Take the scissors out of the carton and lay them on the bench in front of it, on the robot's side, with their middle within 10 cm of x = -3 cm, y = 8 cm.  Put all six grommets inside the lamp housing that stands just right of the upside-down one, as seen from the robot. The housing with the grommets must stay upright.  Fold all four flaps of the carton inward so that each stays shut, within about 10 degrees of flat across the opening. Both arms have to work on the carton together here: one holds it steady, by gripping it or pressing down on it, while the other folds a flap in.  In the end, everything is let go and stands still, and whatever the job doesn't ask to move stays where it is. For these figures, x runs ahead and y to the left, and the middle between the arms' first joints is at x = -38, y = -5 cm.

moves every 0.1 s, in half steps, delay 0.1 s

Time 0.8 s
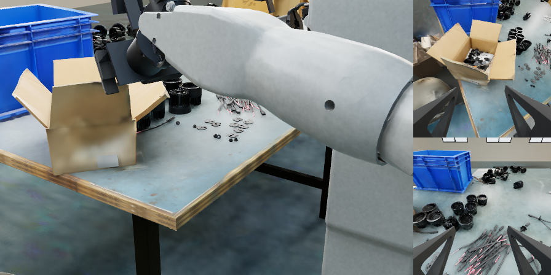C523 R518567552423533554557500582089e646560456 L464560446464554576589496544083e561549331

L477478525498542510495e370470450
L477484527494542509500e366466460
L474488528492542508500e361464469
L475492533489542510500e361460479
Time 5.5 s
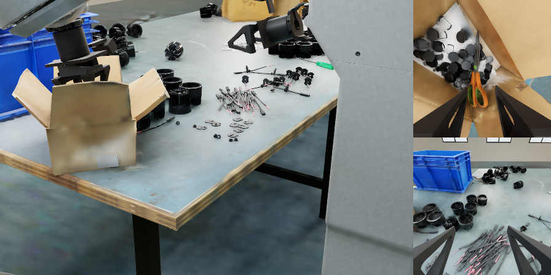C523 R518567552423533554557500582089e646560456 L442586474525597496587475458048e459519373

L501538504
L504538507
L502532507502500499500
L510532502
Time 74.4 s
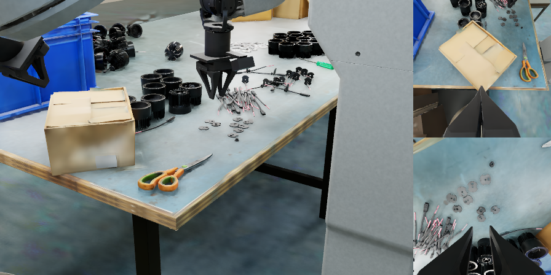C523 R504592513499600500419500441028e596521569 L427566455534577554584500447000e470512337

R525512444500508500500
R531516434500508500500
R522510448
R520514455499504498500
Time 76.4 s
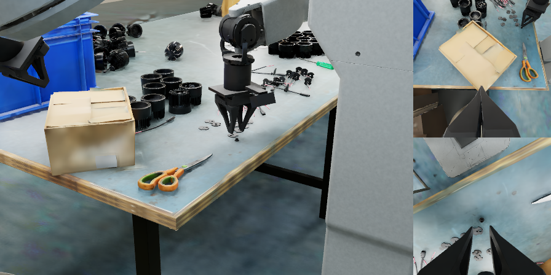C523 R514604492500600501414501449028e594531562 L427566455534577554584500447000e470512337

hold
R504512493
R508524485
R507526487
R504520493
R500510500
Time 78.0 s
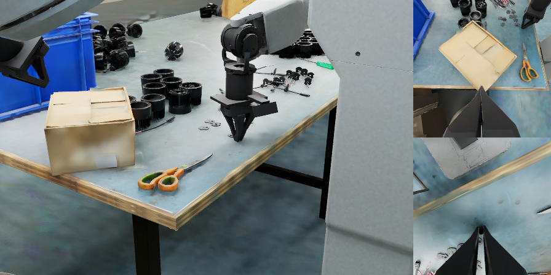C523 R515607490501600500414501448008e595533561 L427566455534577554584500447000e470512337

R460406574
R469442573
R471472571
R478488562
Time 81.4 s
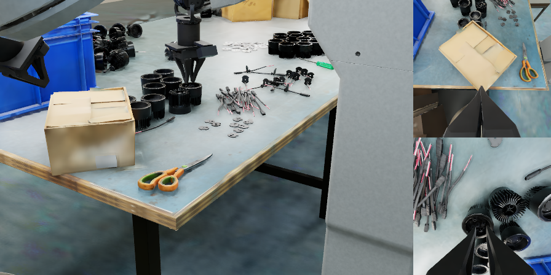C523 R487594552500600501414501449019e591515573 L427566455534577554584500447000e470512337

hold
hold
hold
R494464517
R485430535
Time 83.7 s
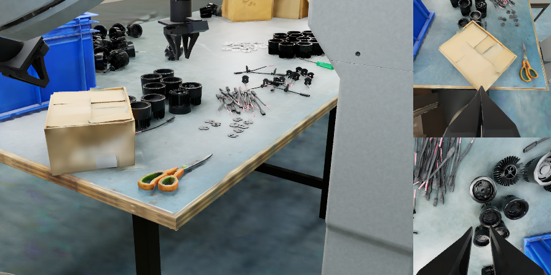C523 R482582566500600500414501449029e588509575 L427566455534577554584500447000e470512337

hold
hold
hold
hold
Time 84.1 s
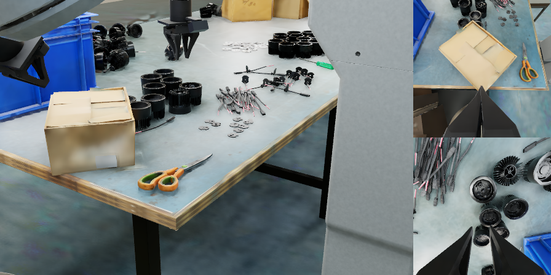C523 R482582566500600500414501449029e588508575 L427566455534577554584500447000e470512337

hold
hold
hold
hold
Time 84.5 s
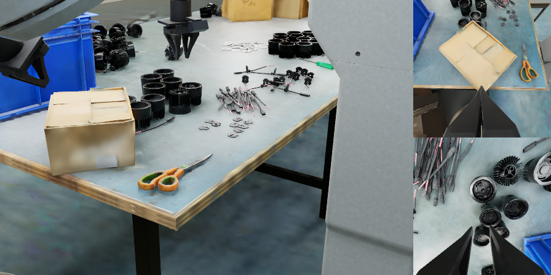C523 R482582566500600500414501449029e588508575 L427566455534577554584500447000e470512337

hold
hold
hold
hold
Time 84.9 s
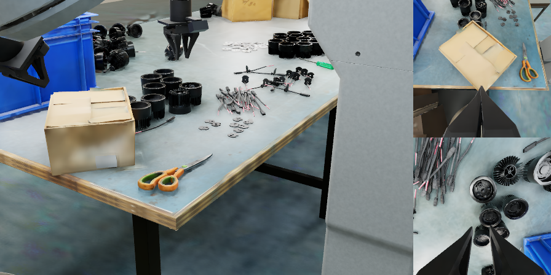C523 R482582566500600500414501449029e588508575 L427566455534577554584500447000e470512337

done
